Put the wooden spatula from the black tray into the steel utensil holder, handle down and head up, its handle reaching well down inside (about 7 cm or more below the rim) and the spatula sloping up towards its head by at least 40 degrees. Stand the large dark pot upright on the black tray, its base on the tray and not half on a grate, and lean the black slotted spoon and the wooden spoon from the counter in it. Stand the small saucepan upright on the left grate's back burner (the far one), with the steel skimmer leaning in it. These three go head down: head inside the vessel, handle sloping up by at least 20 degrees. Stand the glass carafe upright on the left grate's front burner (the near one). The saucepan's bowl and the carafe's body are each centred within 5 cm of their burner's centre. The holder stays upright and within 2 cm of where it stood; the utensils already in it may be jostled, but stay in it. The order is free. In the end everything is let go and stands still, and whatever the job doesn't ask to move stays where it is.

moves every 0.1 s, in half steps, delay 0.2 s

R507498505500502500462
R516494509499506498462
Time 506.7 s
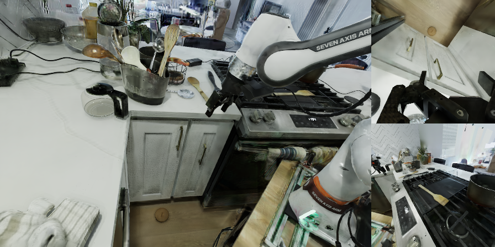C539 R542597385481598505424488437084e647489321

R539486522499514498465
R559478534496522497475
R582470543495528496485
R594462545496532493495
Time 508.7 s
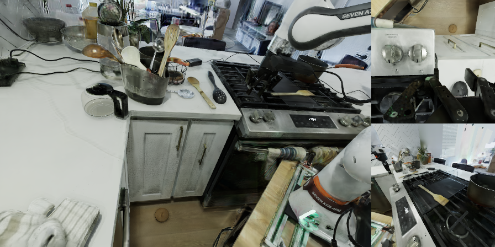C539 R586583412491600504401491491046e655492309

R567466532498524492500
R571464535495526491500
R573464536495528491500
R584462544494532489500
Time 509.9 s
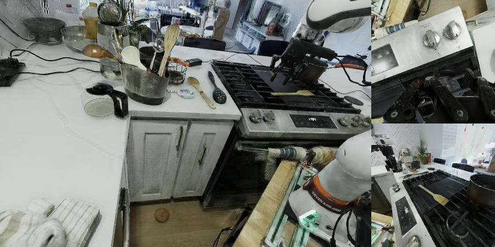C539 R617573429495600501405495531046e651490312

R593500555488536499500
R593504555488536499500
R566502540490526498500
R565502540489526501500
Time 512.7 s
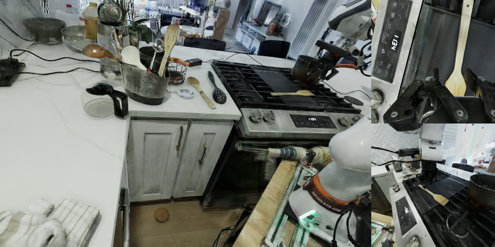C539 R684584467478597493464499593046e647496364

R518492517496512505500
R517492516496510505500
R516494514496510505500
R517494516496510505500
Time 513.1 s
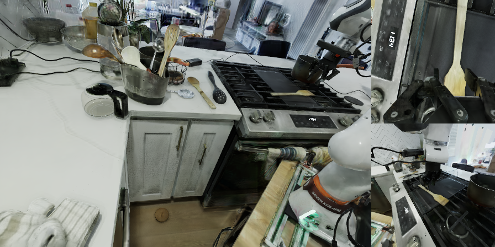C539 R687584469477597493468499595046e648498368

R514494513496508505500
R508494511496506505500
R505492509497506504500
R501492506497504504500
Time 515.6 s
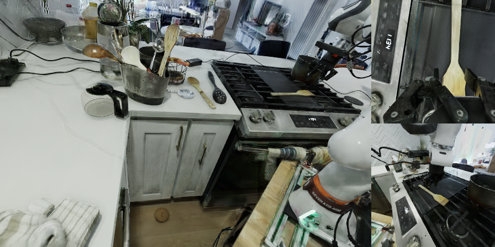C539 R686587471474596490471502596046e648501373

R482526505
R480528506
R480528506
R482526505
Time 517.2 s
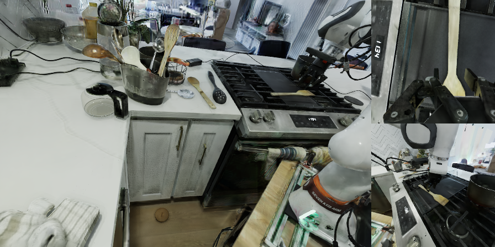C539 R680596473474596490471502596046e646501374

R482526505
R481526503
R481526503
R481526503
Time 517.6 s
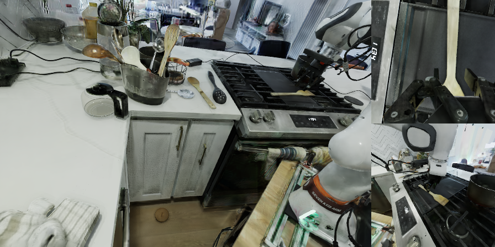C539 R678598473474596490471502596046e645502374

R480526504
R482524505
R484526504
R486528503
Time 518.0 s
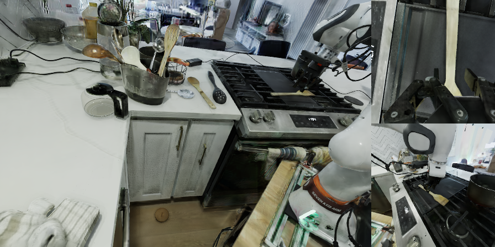C539 R676600473474596490471502596046e645502375

R488528502
R489526501
R489526501
R491526500
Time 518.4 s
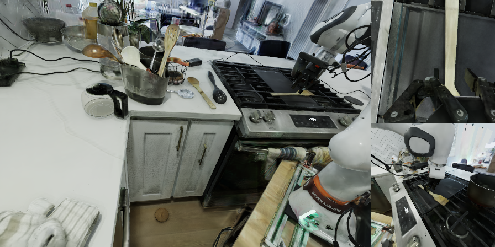C539 R676602474474596490472502596046e645502375

R492526502
R492528502
R492528502
R494526501
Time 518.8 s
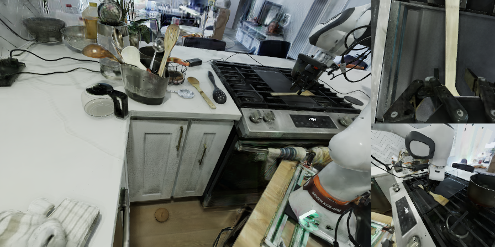C539 R675605474474596490472502596046e645503376

R493528499
R493528499
R493526499505498497500
R494528501505498497500
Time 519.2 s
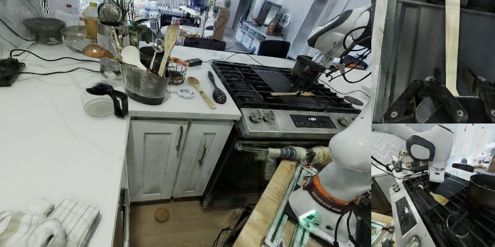C539 R675607474474596490473502596046e644503376

R494532501505498497500
R500500500500500500500
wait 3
R500500500500500500460
R500500500500500500460
R500502500500500500460
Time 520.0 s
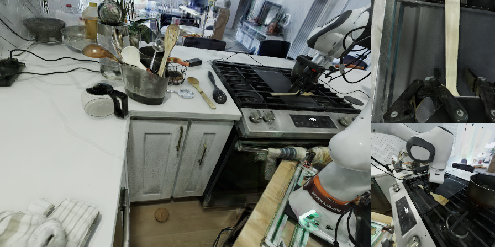C539 R675607474474596491473502596043e644503377

R499504498500500500468
R498504496500500500478
R498504496500500500478
R498504496500500500478
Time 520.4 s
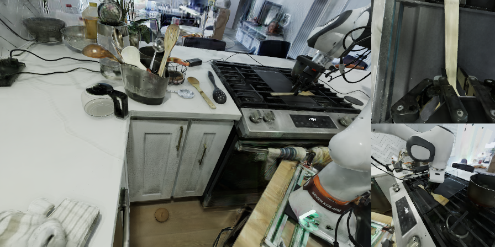C539 R675607474474596491473502596022e644503376

R498504496
R498504496
R498504496
R498504496
R497492495
R499480494
R497454490
R495428487
R496398484
R500374482
R500362479
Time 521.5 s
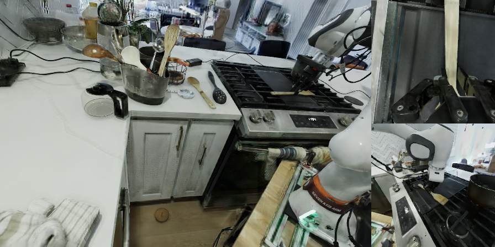C539 R674603473473596490474502596022e645502375

R502362478
R504372478
R505384479
R505406484
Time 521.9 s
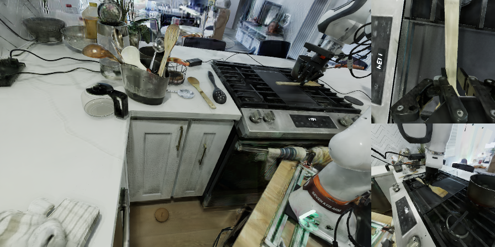C539 R673586471472596491473501596022e645499369

R506424486
R506448490
R507466492
R508476494
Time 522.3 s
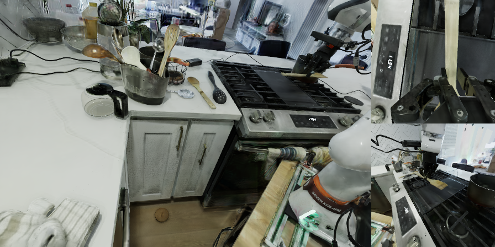C539 R673575470472596491474501596022e646497366

R511480494
R509480495
R509480495
R507482496
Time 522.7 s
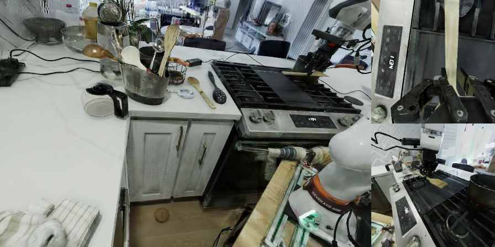C539 R673575470472596491473501596022e646497365

R503486496
R499492498
R496498497
hold
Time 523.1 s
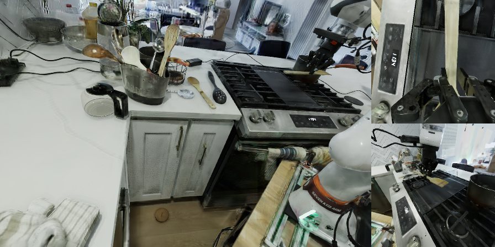C539 R674572469474596491473502596022e646496365

hold
hold
hold
hold
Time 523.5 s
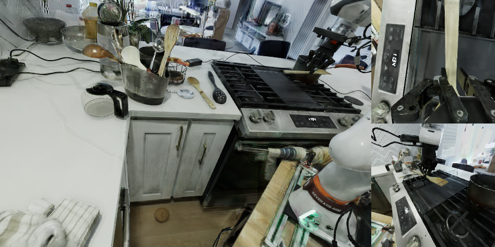C539 R674572469474596491473502596022e646496365

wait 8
R492494498502496499490
R484490495502492499490
R462480484504482498490
R440472473505474497490
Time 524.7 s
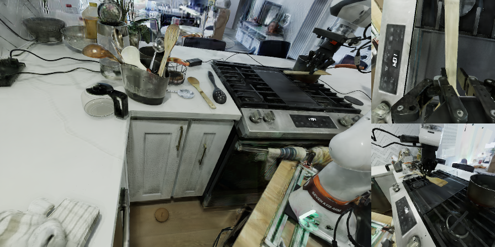C539 R673572469474596490473502596022e645496364

R424466463507466496490
R416460456507462496490
R417460454509462495490
R419462455510462497490
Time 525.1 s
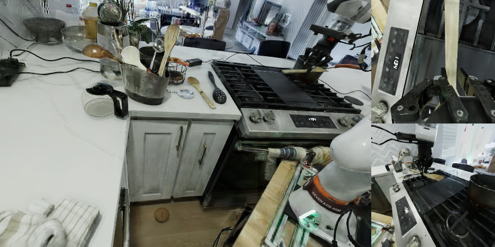C539 R664568466478597489461502592022e644494358

R421464454510460497490
R422466455510460497490
R445476468508470498490
R445476468507470496490
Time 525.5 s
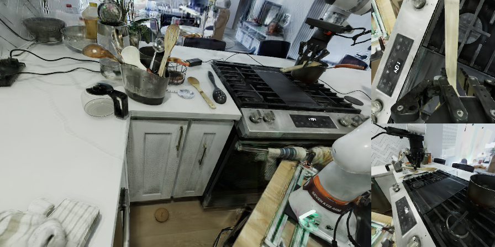C539 R650561459482598488444500583022e643490348

R442474467509468495490
R431470464509462495490
R447476472507470496490
R444474471507470496490
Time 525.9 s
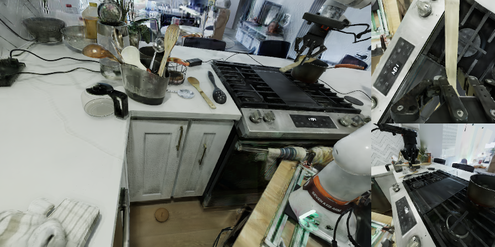C539 R640557454486598489433499574022e644489342

R442472467507468496490
R433468463507462496490
R447474469505470497490
R446472467505470497490
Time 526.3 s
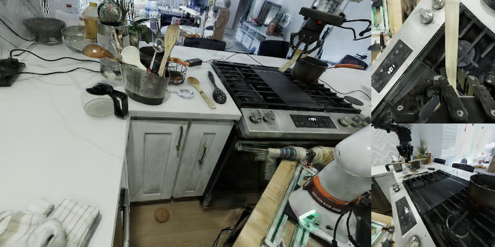C539 R632554451489599490425498566022e644488337

R444472466504468495490
R435468462506462494490
R447474469504470495490
R445472468504468495490
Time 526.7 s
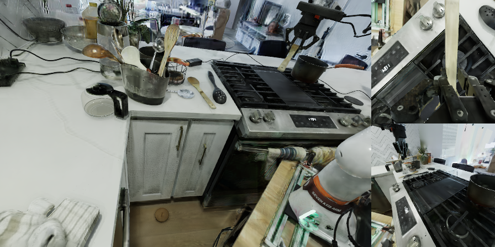C539 R620549446492599492415497553022e644488332

R444470466504466495490
R436466464504462495490
R449474473504470495490
R447474472504470495490
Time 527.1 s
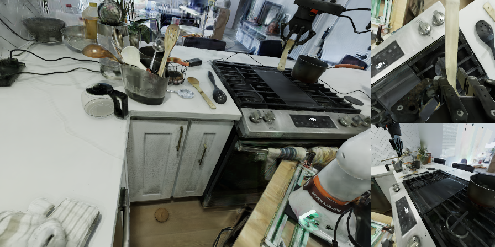C539 R612545441494600494409497542022e644488330

R442472472504468495490
R430470471504462495490
R448476478503470496490
R442474481504470498490
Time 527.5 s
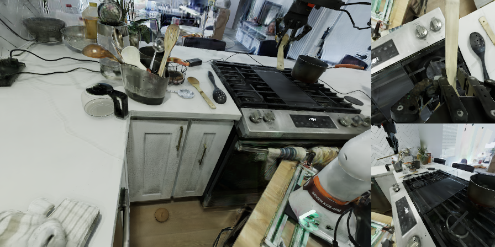C539 R601541436497600496404498527022e645488327

R439474483504468498490
R424470481506462499490
R441474486504470498490
R434476487504470500490
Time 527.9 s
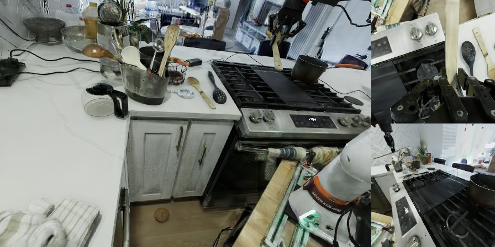C539 R592539432497600498401497516022e645488326

R431476489505468502490
R419476489505462502490
R434478494505470502490
R427480496506470503490
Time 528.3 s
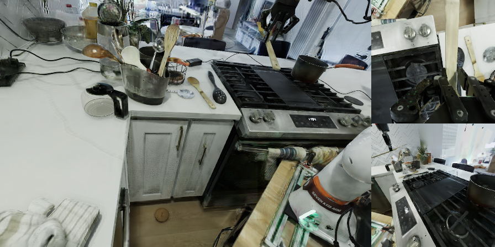C539 R581536428497600500400497500022e644488326

R420480499506466506490
R406478498507462505490
R421482505506470506490
R414484505506470506490
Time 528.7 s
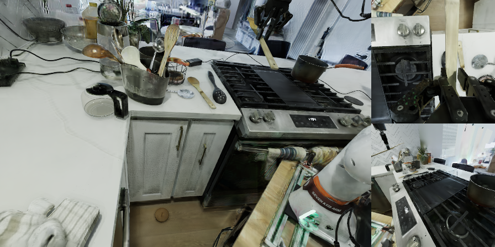C539 R572534424497600503401497486022e643488326

R407484504504466507490
R396482501504462507490
R412484506502470508490
R407484504502470508490
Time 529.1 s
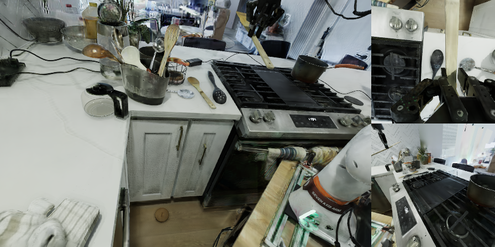C539 R562532421495600506404497472022e642488327

R403482501502466508490
R390480497505462509490
R408484501502470508490
R405484501502470508490
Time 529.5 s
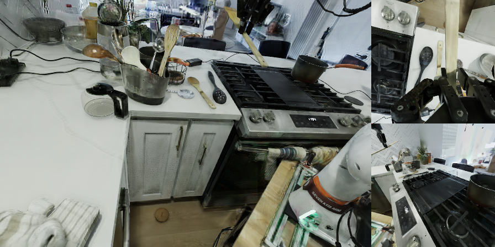C539 R553530419493600507408497461022e639488329

R401482501502466508490
R390480497503462510490
R408484501502470508490
R402484500502468508490
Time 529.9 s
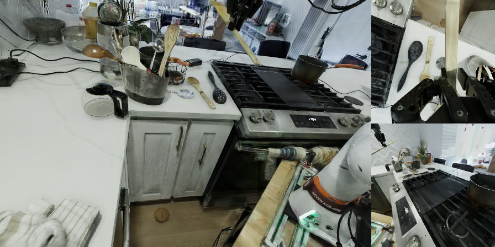C539 R541528415490599509415497447022e635488332

R400484499502466508490
R386482495503462510490
R407486500502470508490
R402486500502468508490
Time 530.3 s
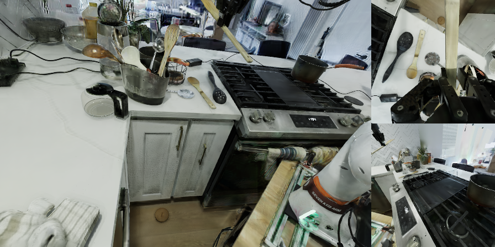C539 R530526412487599510424497436022e631489334

R398484500502466508490
R387480496502462508490
R405484501502470508490
R402486500502468508490
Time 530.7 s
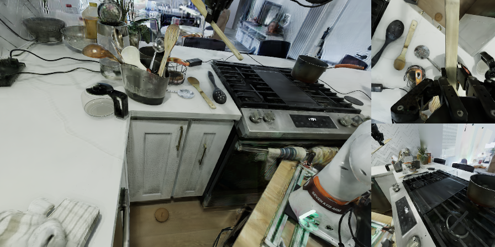C539 R521525409485598510432497427022e627490337

R398486500502466508490
R387482496504462507490
R406486502503470505490
R403488501503468505490
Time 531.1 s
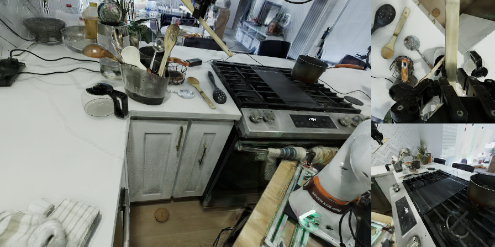C539 R510523406481598510443497418022e621491340

R407488504505466504490
R406486502505466504490
R419488505504472503490
R429492506503474501490
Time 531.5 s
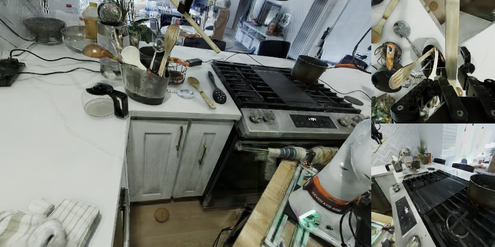C539 R498521403477597509455497411022e615494344

R438494508503478501490
R447494510503480501490
R453496509503482501490
R460496510502484499490
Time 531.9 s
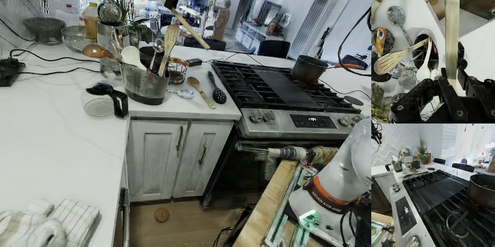C539 R490519401475596509463499407022e608497347

R465498512500484500490
R467500511500486500490
R468500512500486500490
R469502510502486499490
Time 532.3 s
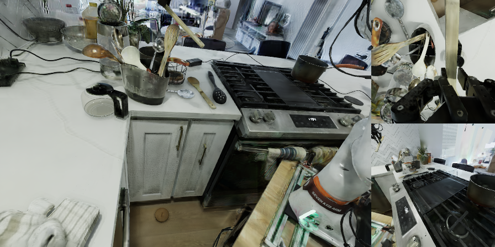C539 R486518400474596508468499405022e604499349

R472502511502488499490
R477504512500490500490
R484504513500492500490
R488504516499494498490
